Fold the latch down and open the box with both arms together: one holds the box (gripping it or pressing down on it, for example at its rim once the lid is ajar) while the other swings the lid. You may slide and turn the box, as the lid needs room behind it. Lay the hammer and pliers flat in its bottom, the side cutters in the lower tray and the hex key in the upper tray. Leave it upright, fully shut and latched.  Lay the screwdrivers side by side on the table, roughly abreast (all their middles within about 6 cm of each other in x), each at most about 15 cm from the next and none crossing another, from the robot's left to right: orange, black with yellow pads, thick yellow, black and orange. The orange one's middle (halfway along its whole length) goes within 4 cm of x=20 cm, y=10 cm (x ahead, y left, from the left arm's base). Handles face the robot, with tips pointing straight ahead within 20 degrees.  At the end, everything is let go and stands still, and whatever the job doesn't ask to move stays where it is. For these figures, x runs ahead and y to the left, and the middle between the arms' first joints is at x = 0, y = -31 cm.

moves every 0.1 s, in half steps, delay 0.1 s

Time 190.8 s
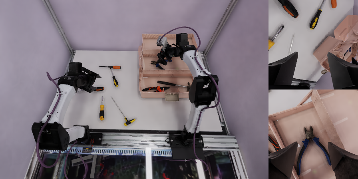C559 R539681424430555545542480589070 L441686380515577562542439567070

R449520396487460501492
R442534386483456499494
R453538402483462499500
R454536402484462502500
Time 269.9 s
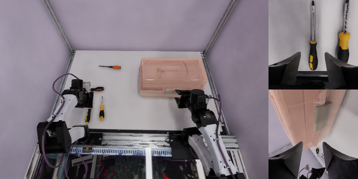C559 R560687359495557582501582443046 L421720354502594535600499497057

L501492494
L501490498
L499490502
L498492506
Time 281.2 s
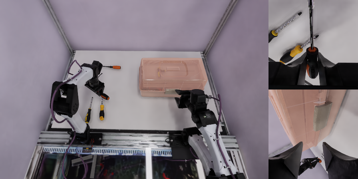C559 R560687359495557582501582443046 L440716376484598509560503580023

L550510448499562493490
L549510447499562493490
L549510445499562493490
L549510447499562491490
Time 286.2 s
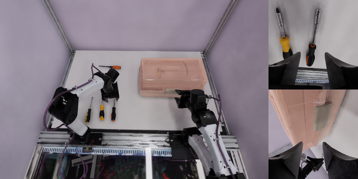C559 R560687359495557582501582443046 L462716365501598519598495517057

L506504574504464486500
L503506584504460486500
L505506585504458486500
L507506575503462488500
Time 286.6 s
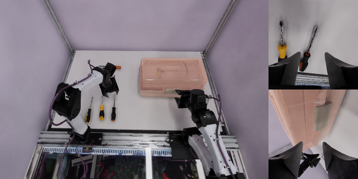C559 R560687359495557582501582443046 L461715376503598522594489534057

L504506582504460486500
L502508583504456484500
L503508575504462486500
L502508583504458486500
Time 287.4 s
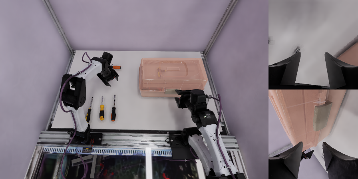C559 R560687359495557582501582443046 L461713399505596528574478563057

L501510574502462486500
L499510580502458486500
L498512582502456486500
L499510574502462486500
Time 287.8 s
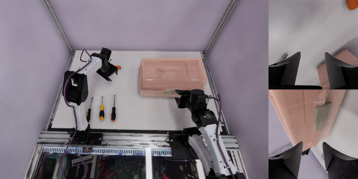C559 R560687359495557582501582443046 L460712411506595532560471574057

L496514576500458485500
L493516577498456484500
L494514569499460487500
L495516568499462487500
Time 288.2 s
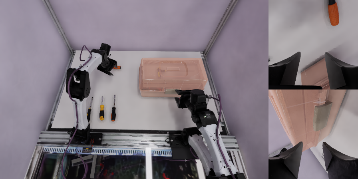C559 R560687359495557582501582443046 L460710426506593537542464583057

L494520556497464488500
L495518559497466488500
L492520551498468490500
L490524539495472491500
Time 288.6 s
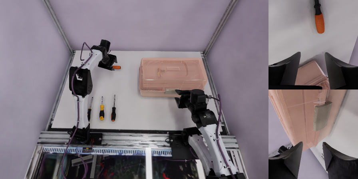C559 R560687359495557582501582443046 L460709434506592539529461587057

L491524531494476493500
L492522529496480494500
L492524525495482496500
L491526520495484496500
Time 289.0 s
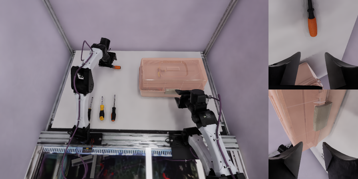C559 R560687359495557582501582443046 L460709439506591540520459589057

L491526520495484496500
L491528522497484497500
L490528518496486498500
L490528513496490500500
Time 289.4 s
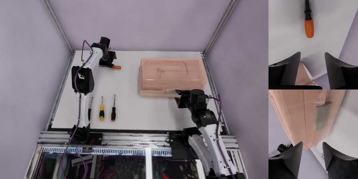C559 R560687359495557582501582443046 L460709441506591541514459590057

L490526509496492500500
L491526507496494500500
L490528504496494500500
L491528505496494500500
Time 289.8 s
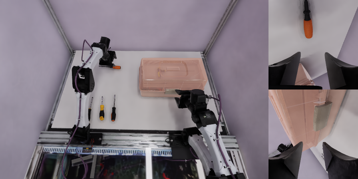C559 R560687359495557582501582443046 L460709442506591541513459590057

L491524505496494500500
L494518504
L498506504
L498496504
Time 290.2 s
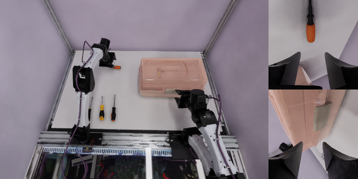C559 R560687359495557582501582443046 L459713442505592538510462592057

L498492504
L499494502
L500496500
L500496500
L500496500
L502496501
L502496501
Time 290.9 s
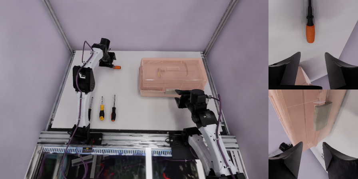C559 R560687359495557582501582443046 L458713442504592538510461592057

L502496501
L502496501
L504520510
L506546522
L506572533502502501495
L507596540500502500495
L506598531499502502495
L507580525
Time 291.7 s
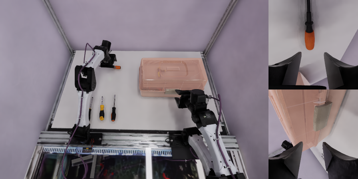C559 R560687359495557582501582443046 L459721446504592538510462592053

L505558519
L503550514
L499548506
L499550497
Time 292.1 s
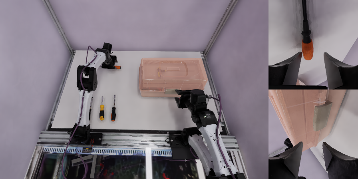C559 R560687359495557582501582443046 L459727449504591541510459591052

L497548492493502501500
L498540490493502501500
L498538490493502501500
L500534489
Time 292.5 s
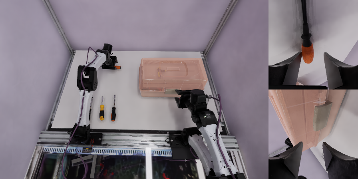C559 R560687359495557582501582443046 L460729450504591541510459590052

L500532489496502500460
L499526491496502500460
L499518491496502500460
L498510495497502501476
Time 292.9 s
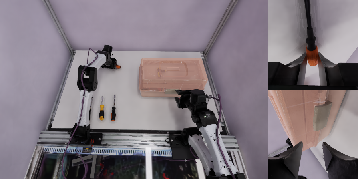C559 R560687359495557582501582443046 L459731449504591540510460591024

L501510494497502501476
L501510494497500501476
L499488493
L497466492
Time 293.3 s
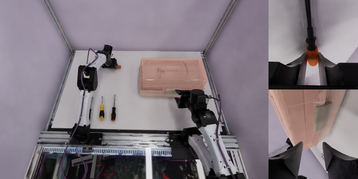C559 R560687359495557582501582443046 L459731449504591540510459591024

L497438488
L498414484
L497392481
L499370487
L500378496510500498490
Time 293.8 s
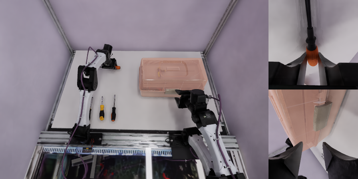C559 R560687359495557582501582443046 L459729446503594534511466593024

L502386501512500497490
L501394507514500497490
L505396513517500496490
L506394516519500495490
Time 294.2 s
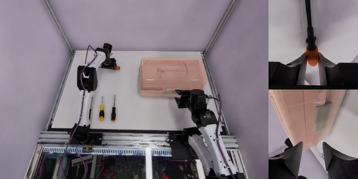C559 R560687359495557582501582443046 L458728444502595531512469594024

L506398518519500495490
L505406515518500494490
L505422515515500495490
L505454509510500498490
